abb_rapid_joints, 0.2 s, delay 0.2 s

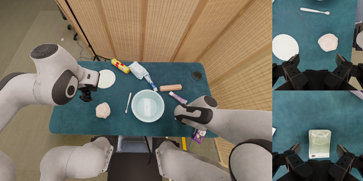R joints -9 -3 -15 -171 -2 162 33, 258 -361 40, -11 5 -99, -98 17 11, 85. L joints 1 -41 0 -153 0 113 45, 333 253 313, 1 1 -100, -100 0 -1, 85. Camera 142 -12 846, 37 3 -93, 5 -100 -1
T_ROB_R: MoveAbsJ [-9.1,-3.2,-15.3,-171.4,-2.1,161.6,32.7], vmax, fine, tool0;
T_ROB_R: g_MoveTo 84.7;
T_ROB_L: MoveAbsJ [0.9,-40.7,-0.4,-153.1,0.2,112.9,45.2], vmax, fine, tool0;
T_ROB_L: g_MoveTo 84.9;

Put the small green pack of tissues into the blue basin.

T_ROB_R: MoveAbsJ [-7.7,1.2,-14.8,-170.5,2.6,164.9,29.8], vmax, fine, tool0;
T_ROB_R: g_MoveTo 84.9;
